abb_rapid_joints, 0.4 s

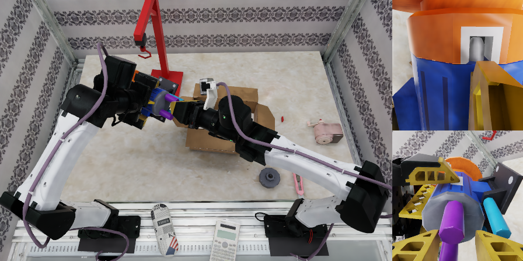R joints 53 77 61 9 -4 44, 260 65 335, 54 83 -13, 55 -46 -69, 29. L joints -25 76 93 -67 3 -90, 285 146 322, 55 -33 -77, 68 -36 64, 86. Camera -169 3 956, 49 2 -87, 0 -100 -2
T_ROB_R: MoveAbsJ [52.9,77.0,60.5,9.4,-4.4,44.3], vmax, fine, tool0;
T_ROB_R: g_MoveTo 29.4;
T_ROB_L: MoveAbsJ [-24.8,75.7,93.1,-67.4,2.8,-89.9], vmax, fine, tool0;
T_ROB_L: g_MoveTo 85.9;

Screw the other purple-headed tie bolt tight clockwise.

T_ROB_R: MoveAbsJ [52.8,76.6,60.3,9.3,-4.5,41.5], vmax, fine, tool0;
T_ROB_R: g_MoveTo 30.5;
T_ROB_L: MoveAbsJ [-24.9,75.6,92.8,-67.6,1.1,-89.8], vmax, fine, tool0;
T_ROB_L: g_MoveTo 45.7;
